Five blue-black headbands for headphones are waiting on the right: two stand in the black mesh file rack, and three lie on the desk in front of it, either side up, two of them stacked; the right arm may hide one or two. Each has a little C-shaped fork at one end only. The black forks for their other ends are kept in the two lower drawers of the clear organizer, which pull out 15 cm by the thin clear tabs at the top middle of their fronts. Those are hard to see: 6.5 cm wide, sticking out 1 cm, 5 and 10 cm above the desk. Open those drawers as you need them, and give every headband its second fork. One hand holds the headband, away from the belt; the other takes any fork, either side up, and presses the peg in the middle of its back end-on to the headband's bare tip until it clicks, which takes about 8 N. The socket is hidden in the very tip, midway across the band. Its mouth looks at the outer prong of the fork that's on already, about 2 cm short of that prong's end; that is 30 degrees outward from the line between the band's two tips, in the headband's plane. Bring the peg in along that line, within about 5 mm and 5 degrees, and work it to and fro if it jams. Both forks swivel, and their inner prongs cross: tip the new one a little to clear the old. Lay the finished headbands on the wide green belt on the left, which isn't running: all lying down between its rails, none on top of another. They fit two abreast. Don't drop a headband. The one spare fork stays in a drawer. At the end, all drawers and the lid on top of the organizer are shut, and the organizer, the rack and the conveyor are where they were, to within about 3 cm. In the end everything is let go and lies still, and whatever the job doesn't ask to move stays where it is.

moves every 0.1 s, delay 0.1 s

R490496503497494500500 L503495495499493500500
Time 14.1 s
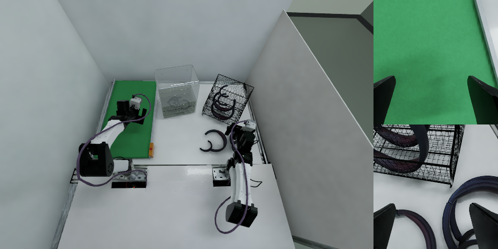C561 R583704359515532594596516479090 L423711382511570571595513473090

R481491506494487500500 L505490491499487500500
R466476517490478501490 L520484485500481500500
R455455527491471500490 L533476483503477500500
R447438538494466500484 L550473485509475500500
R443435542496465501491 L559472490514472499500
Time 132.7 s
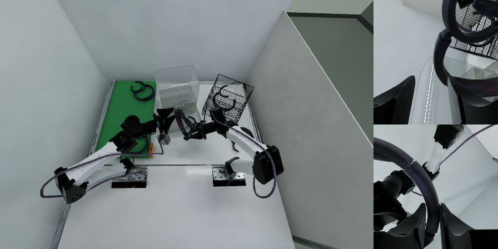C561 R503680332407534486534562429015 L489647348593495536518593467040

L500503501
L500503501
L500502501
L500502501
L500502501
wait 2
L508498505501499500500
L516495508502499498500
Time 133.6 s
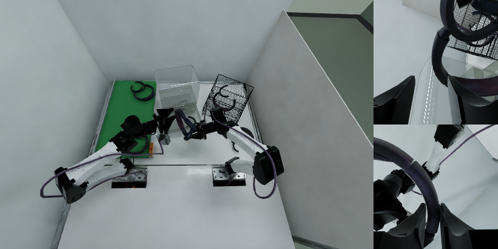C561 R503680332407534486533563430015 L489648348593495536518593467040

L523495509502500498500
L525494511
L518490508502499498500
L512485505503500497500
L504482503503500497500
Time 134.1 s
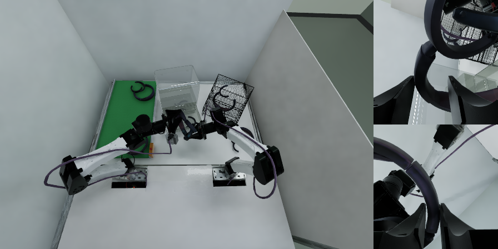C561 R503680332407534486534562429015 L499653350594499534514592464040

L502483502503500497500
L501483501503500497500
L500483501503499497500
L500484501503499498500
L500484501503500498500
L500485501503500498500
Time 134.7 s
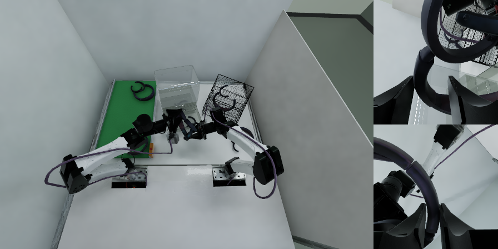C561 R503680332407534486533562429015 L499652351594497534515592465040

L500490501
L500497501
L500500501
hold
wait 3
L499500501500500500460
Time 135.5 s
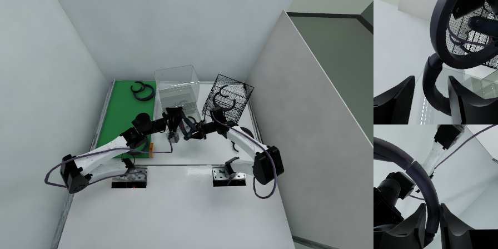C561 R503680333407534486533563429015 L499649351594496534516593466040

L499500501500500500460
L500500500500500500475
L501501499499500500486
L500501499499500500486
L499501501499500500486
R500500500500499500522
R500500500500499500522
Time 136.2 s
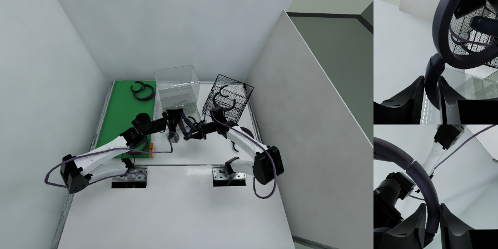C561 R503680333407534486533563430016 L499649351594495534517593467015

R500500500500499500520
hold
hold
hold
hold
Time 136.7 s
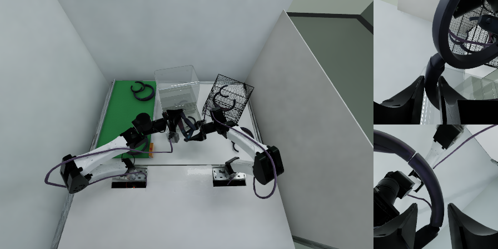C561 R503680332407534486534564431036 L499650351594496534516593466015

R507501499497498500500
R515503497497496500500
R524504501497497499500 L490506497496499502490
R531504506 L481515495491499506490
R535511510501501494500 L460526504484493511490
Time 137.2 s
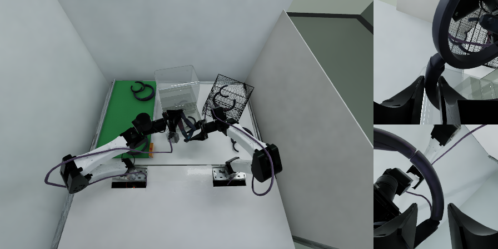C561 R508680334407534484535563431036 L498650350594498534515592463015

R536517511503502490500 L444535513478487514490
R545531508507505482500 L435545523473481518490
R554543507511509474500 L434550526469479519490
R564552507515510467500 L435551525468478519490
R569556507516510464500 L434550522469477518490
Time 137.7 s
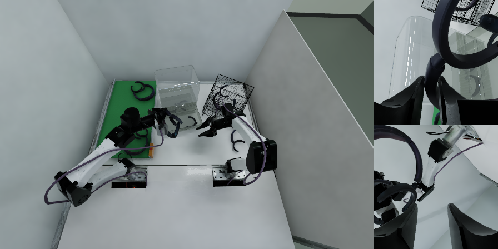C561 R524688343413550499539565435036 L474659361581523554513582445015

R576555507519508462500 L435547519469477517490
R580555508520508462500 L435545518469477515490
R585554507519507461500 L435544520468477514490
R587551507519506461500 L434543521468477514490
R590546508519504461500 L434542521467477513490
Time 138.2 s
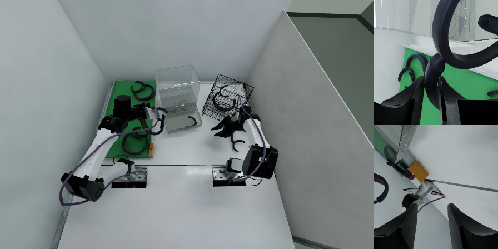C561 R549701350437574525553564444036 L451671372558552563523564426015

R593541510519504460500 L435541521467477511490
R595536507518503459500 L435541522467478510490
R596532505517503458500 L435544522466477509490
R596526499514502457500 L438550522465477508490
R597522495511502456500 L440553521464476507490
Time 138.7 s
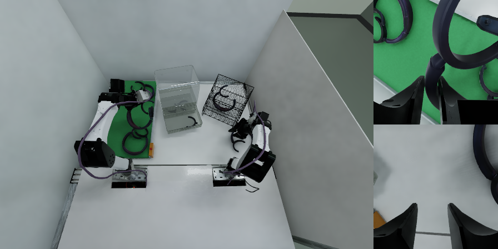C561 R585713354478584550575547454036 L424687390530582549545534417015

R594518487506502456500 L446556521465475506490
R591516481502503457500 L451558521465473506490
R577513476499504462500 L464558523471475506490
R566511473496505468500 L475557525476477506490
R546508476496505477500 L486553513483484504490
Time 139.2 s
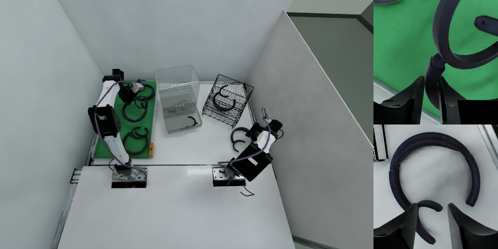C561 R614718350515582556587515453036 L407710409514595527567511427015

R532507480496505485500 L493548503487490503490
R518507485497504491500 L498538490491496501490
R511507488497504494500 L500529489494499501490
R507507489497504495500 L501524486494501501490
R506507489497504496500 L501520482493501500490
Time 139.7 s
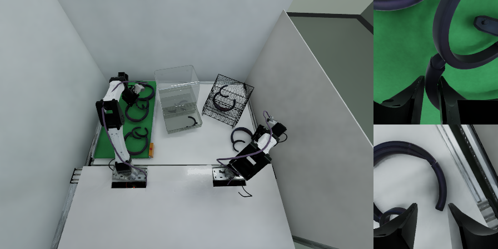C561 R620718348524580555588506453036 L405722412510597521573507432015

R505508489497505497500 L501514483494501500490
R504507490497505497500 L501511484494501500490
R504506491498504498500 L501507485494501501490
R504502494499503498500 L501505486494501501490
R504500498 L501505485494501501490
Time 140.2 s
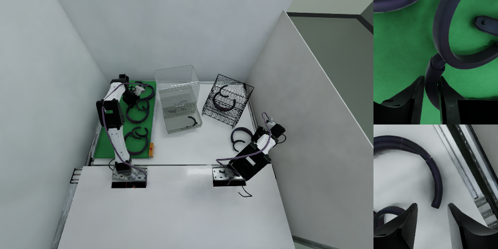C561 R621720345528581552587503450036 L405725411510597520573506432015

L501505485494501500490
L501505485494501500490
L501503487495501500490
R498501500 L501502488495501500490
R498501500 L500501490496501501490
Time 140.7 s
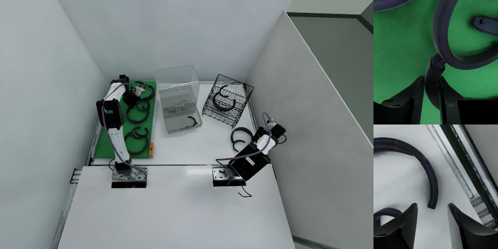C561 R622719345529580552586501449036 L406727410511598519573505432015

R498501500 L499500491497500501490
R498501500 L499500493
R498501500 L499497500
L499495503
L500495504
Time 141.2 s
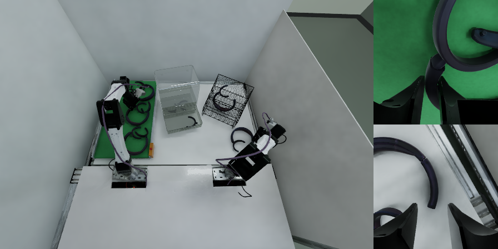C561 R622720345529581552586501449036 L406728407510598514573502432015

L500495504
L500495504
L499496503
L500496503
L500496504
L501497504
L501498503
L501498503
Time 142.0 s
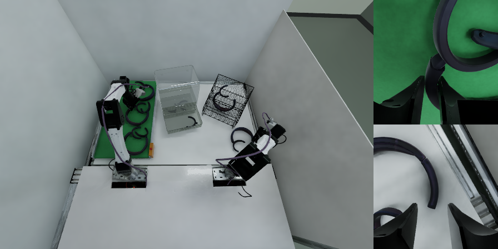C561 R622720345529580552586502449036 L405727407510598514573503432015

L501498503
L501499503
L501499503
L501500503
L501500503
R507507505502500496500 L501500503501501499520
R514513510504499492500 L501500503501501499520
R515526511504499492500 L501500502500501499518
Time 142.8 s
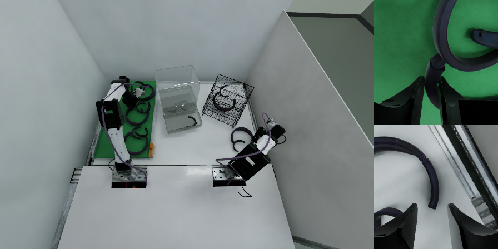C561 R621722345529580552586502450036 L405727407510598515573503432032

R515532513504500493500 L501500502
R513532511503500494500 L501486496498500500500
R511528510503500495500 L501474490496500500500
R511517509502500495500 L503460487496500500500
R510510509502499495500 L504450486497499499500
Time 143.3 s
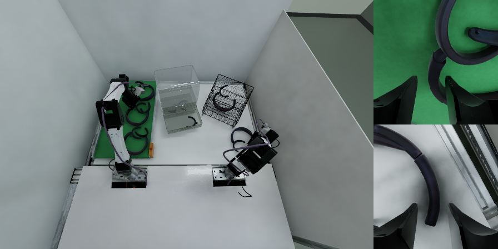C561 R621737344528581551586503449036 L405721408510598516573503431034

R509501509502500495500 L510440483500500499500
R507500507502500496500 L514434481503501499500
R505500505501500497490 L525430474505504499500
R505500504500500497490 L534426472508507499500
R504500504500500498466 L543428469509512499500
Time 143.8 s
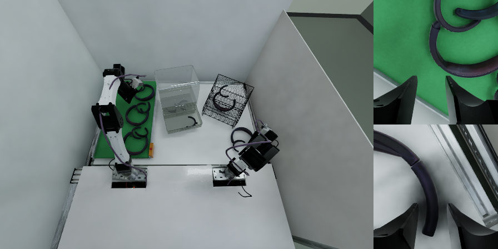C561 R623737346529580553586501450027 L410695404511596526570511429034

R504500503500500498473 L548430468510515499500
R504500503500500498484 L552438467510520499500
R504500502500500498485 L555444467510524500500
R500492498498501500485 L560452468511529500500
R497485494496502502485 L564457470512532501500
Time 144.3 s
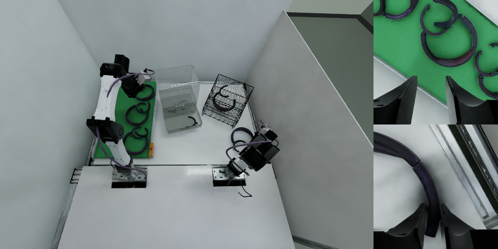C561 R623737346530579553587501450016 L432666393521589541549527417034

R501468493497505501490 L568465474512535502500
R506452493499508499490 L569471479512537502500
R517431495506516492490 L571485486511538503500
R523420493512523487490 L572496491509538504500
R518414495520528485490 L575506495509538506500
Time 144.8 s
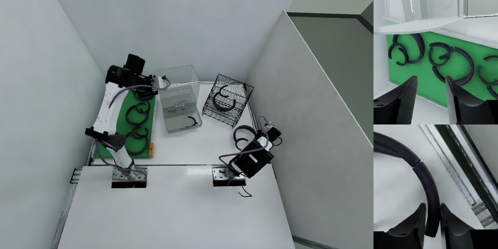C561 R625722345539576552581497442016 L460653383540582541506542410034

R513411498527530484490 L579509499510539505500
R499415513535525489490 L584523505509538506500
R486417528540519492490 L587537509507537507500
R469428545543509500490 L585552512505534509500
R461435555544503505490 L582562513504532509500
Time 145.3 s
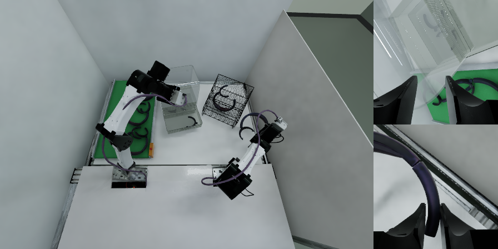C561 R621695351561547564567512427016 L489658379551582526460549423034

R454449558542497511490 L574571514502527509500
R449458558538494515490 L568577514501524509500
R442470550531490516490 L557586514499520510500
R436476543524486515490 L549595513497518512500
R459479527518491510490 L536593511496514512500
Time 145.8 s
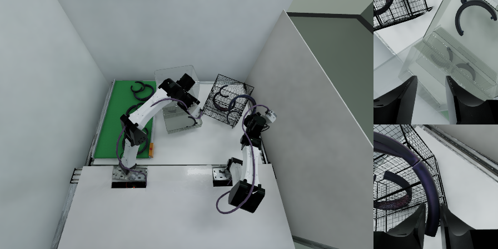C561 R596685372540529587573547451016 L513682381548587512434544439034

R483480514513498506490 L527587509495510511500
R504481506510504503490 L515566505495506508500
R507484503508505501490 L508549502496503507500
R507485502507504500490 L503535500496501505500
R507486502506504500490 L502528499497501504500
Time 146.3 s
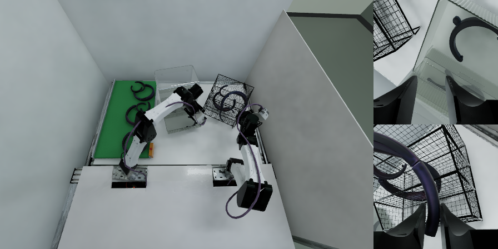C561 R590684376534526590572554457016 L519699384542591505426538444034

R505488501505503500490 L501528499497501504500
R504491500504502500490 L501528498496500505500
R503494500 L500528497496500505500
R502496499 L500527498496500505500
R501498499 L500525498496500504500
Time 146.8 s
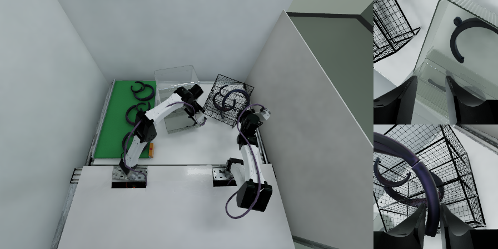C561 R591681376537521591571556458016 L520701384541591505425537444034

L500518498497500503500
L499509498
R500502500
R500502500 L500497500
R500502500 L500496500
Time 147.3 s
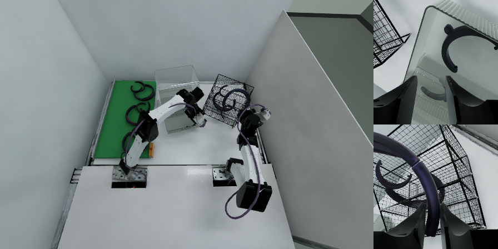C561 R591680376537521591571556458016 L520707383538592502424532443034

R499502500 L500496500
R499502500 L500496500
R499502500 L500496500
R499502500 L500496500
R498502500 L500497500
R498502500 L500497500
R499502500 L500497500
R499502500 L500497500
R499502500 L500497500
L500497500
L500497500
L500497500
L500497500
L500497500
L500497500
L500497500
L500497500
L505504502501500497500
L510511504502501495500
L509527503501500496500
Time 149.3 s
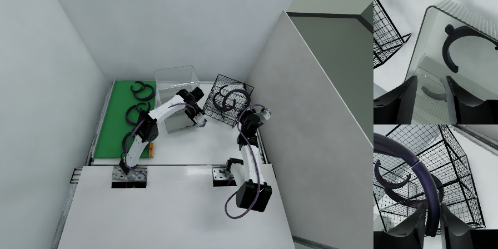C561 R591681376537521590571556458016 L520708383539592502424534444034

L509539502500500497500
L506540501499500499500
L505536501
L505524501499500499500
L503521499
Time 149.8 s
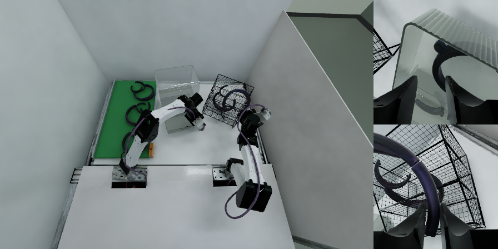C561 R591681376537521590571556458016 L520720383539592502424533444034

L503513499
L502513498
L501512497
L501510498
L500510497
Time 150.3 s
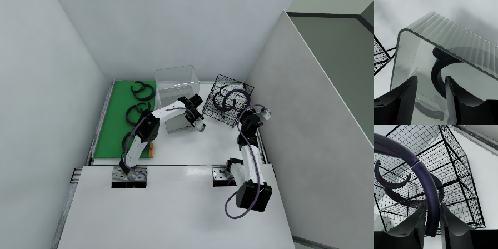C561 R591681376537521590571556458016 L521721383540592502425534444034

L500510497
L500510498
L500509498
L500507499
L500507499
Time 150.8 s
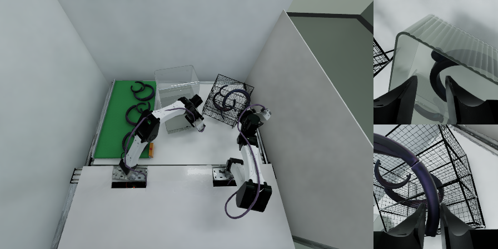C561 R591681376537521590571556458016 L521721383540591502425534444034

L499507499
L499507500
L499506500
L499505500
L499503500
L499503500
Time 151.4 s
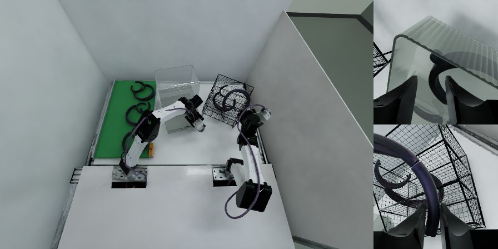C561 R591681376537521590571556458016 L521722383540592501425534444034

L494493496497500503500
L489483492496500505500
L488468492496500505500
L489455495497500504500
L495452500500500500500
L499457503502500498500
L496476501
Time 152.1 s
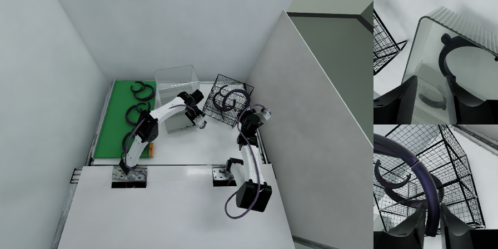C561 R591681376537521590571556458016 L521709383540592501425534444034

L495486500
L494491500
L495493500
L496492501
L497492501
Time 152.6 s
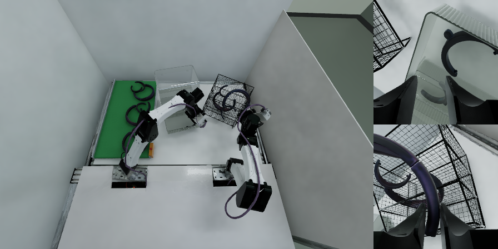C561 R591681376537521590571556458016 L520708382540592500424533443034

L497493502
L498495501
L499497500
L500498500
L500497501
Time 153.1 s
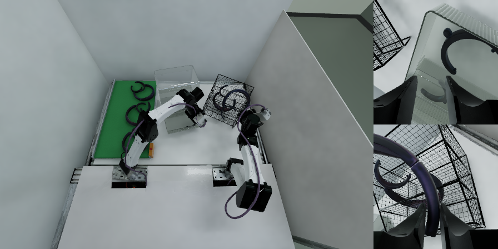C561 R591681376537521590571556458016 L520706382539592500424532443034

L501498501
L501498501
hold
hold
hold
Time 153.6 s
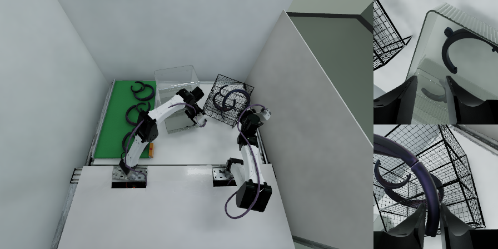C561 R591681376537521590571556458016 L520706382540592500424533443034

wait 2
L503508505502500499500
L507515510504500497500
L507531509503500497500
L505544506502500499500
L503542504501500500500
L504535504
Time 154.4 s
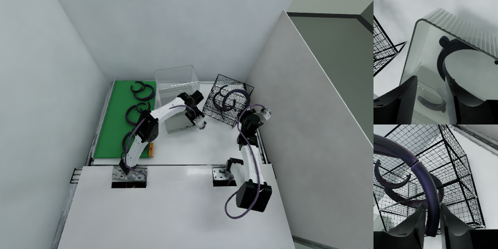C561 R591681376537521590571556458016 L520717382539592499424532443034

L503525504502500499500
L500522501500500500500
L500513501
L500511501
L499511500
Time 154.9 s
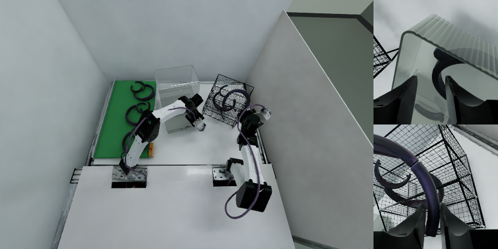C561 R591681376537521590571556458016 L521720383540592501424533444034

L498511499
L498512499
L498511499
L498510499
L499506500
L500504501
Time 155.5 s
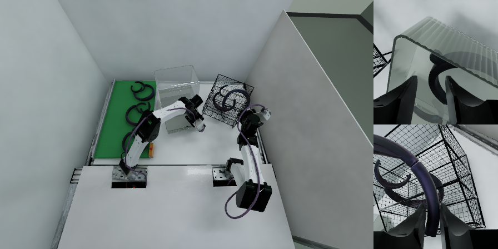C561 R591681376537521590571556458016 L521722383540592500424533444034

L500503501
L500503501500500500467
L500503501500500500467
L499503500500500501479
L499503500500500501489
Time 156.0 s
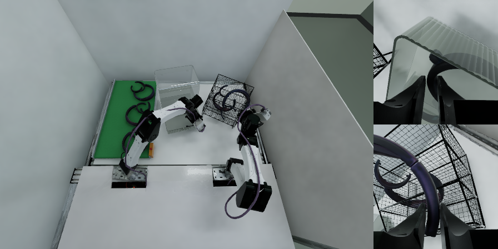C561 R591681376537521590571556458016 L521722383540592500424533444013

L499503500500500501489
L499503500500500501489
L494496496497499503490
L489489493494499505490
L492466493493497502490
L495443493493494498490
L501428483490487490490
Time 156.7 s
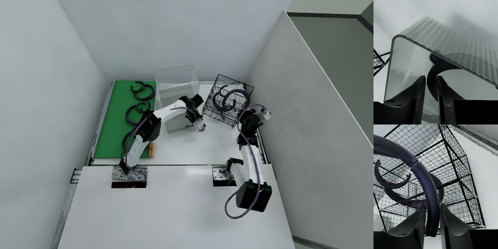C561 R591681376537521590571556458016 L521719382538593497424530443013

L504425470485480485490
L499427451477475482490
L499418439474472478490
L496415434472471476490
L500415435472472474490
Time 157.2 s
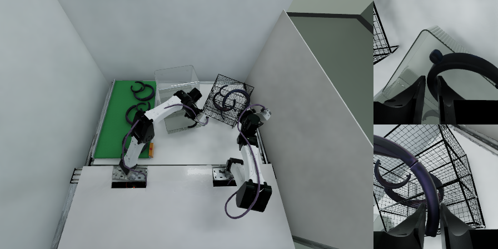C561 R591681376537521590571556458015 L519700370553584490447524419013

L502422437471474474490
L501430440469475474490
R488500505503497505490 L498435444467477474490
R476500509506494511490 L496436447467478474490
R454498514510488518490 L495436451467481473490
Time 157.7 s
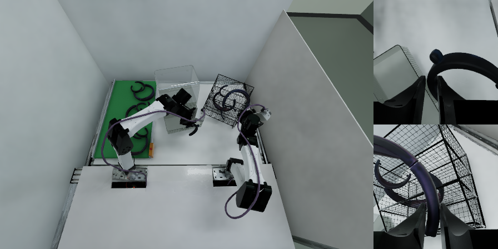C561 R590681377535521591570559459015 L515682349575564484479501402013

R436493517514483524490 L493436454467482472490
R422487516517479528490 L489439459466484472490
R417482514517478531490 L485441465465485473490
R415475508517478533490 L481444471465486474490
R415469503517478534490 L478446473465488474490
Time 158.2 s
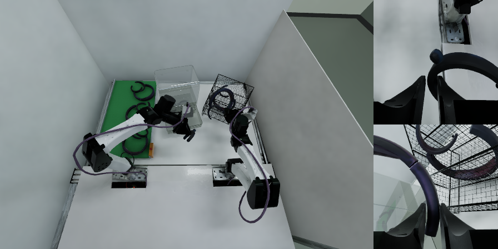C561 R560682381503516599556581485015 L508671334592536483497464407013

R416463496516478535490 L473451476465490476490
R418460490515478536490 L469453479466490477490
R422450483514478537490 L467456483467491479490
R425446478513478537490 L465460485467492480490
R430445472511479537490 L464464488466492482490
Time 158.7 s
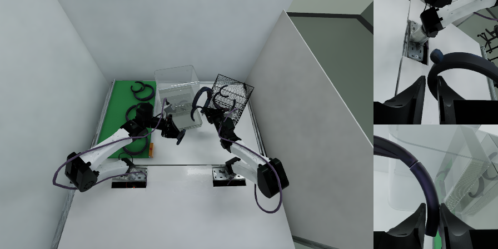C561 R525675377466501594522597507015 L495664327599509490500428431013

R434444468510479537490 L463467491466492484490
R439443465508481535490 L463469493465493485490
R444441464507483533490 L463471494465493486490
R449449469507489525490 L465474500466490486490
R452456475507494518490 L466477506466487486490
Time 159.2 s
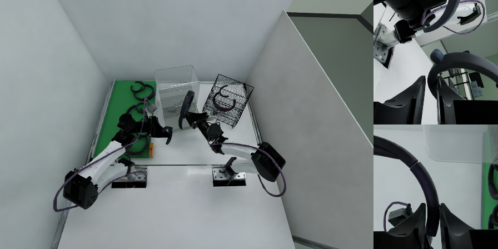C561 R497667362442485580488599510015 L481660328600493505495405469013

R463468483505498512490 L480479513472487488490
R472477488503499508490 L494482518477489490490
R487478496503501506490 L509484512487495493490
R495478500503502506490 L516488509494498496490
R499478503503503505490 L513488505500498497490
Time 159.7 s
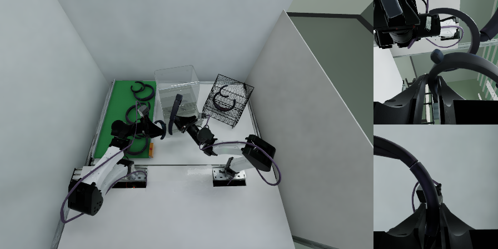C561 R486665356438482577483598510015 L478659331598489516490401496013

R499479502504502505490 L506484504503497497490
R499480502503502505490 L501481505505495496490
R498480501503501504490 L500481505506495497490
R498483501503501503490 L500481504506496497490
R499489500502501502490 L500481503506496497490
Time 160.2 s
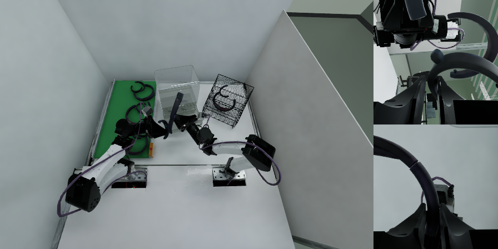C561 R486661356441478577479597512015 L480660332598490516490401499013

R500496500 L500484502505497497490
L500488501504498498490
L500493499503499499490
L500496499
hold
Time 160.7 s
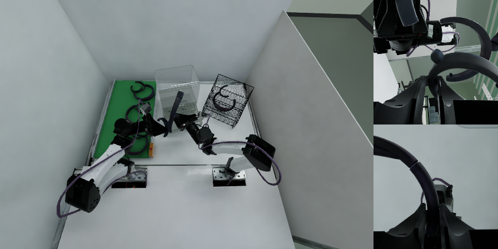C561 R486660356441477578479597513015 L480655332597487519488401494012

hold
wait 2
R500503500504501495490 L502508502501500502490
R499505501508503490490 L505515503503501505490
R499506501510504486490 L506520504504501506490
R500507502511505485490 L506521503505501507490
